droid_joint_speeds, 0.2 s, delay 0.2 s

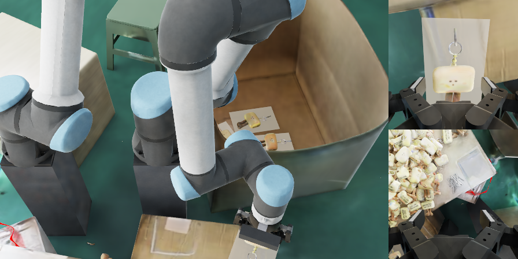R joints -204 -118 117 -90 -90 17, 328 -183 433, 2 -1 -100, -67 -74 -1, 85. L joints -155 -66 147 -169 -88 47, 235 449 46, -5 2 -100, -36 -93 0, 85. Camera 687 272 1064, -62 0 -78, 1 100 0

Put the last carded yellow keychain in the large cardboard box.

[0.00, 0.00, 0.00, 0.00, 0.00, 0.00, 0.00, 0.01, 0.09, 0.00, -0.09, 0.00, 0.01, 0.00]
